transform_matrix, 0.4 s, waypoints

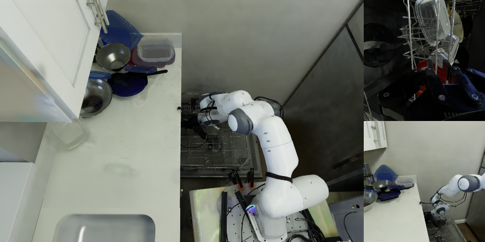R 562 384 -244, 10 86 -50, 6 50 86, 22. Camera -108 419 1123, 46 -4 -89, -9 -100 0
matrix: -0.993 0.058 0.102 0.562 0.117 0.499 0.859 0.384 -0.001 0.865 -0.502 -0.244; gripper: 0.022

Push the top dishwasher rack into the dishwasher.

matrix: -0.996 0.044 0.082 0.532 0.093 0.411 0.907 0.260 0.006 0.911 -0.413 -0.197; gripper: 0.070
